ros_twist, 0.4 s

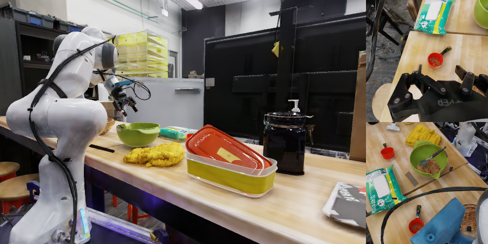R 630 260 107, 14 -56 -81, -98 2 -18, 89. Camera -394 -572 235, 89 44 -13, 44 -90 0

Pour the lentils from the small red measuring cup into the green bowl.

twist: {linear: {x: 0.020, y: -0.055, z: -0.094}, angular: {x: -0.06, y: 0.05, z: -0.40}}
gripper: {position: 0.089}
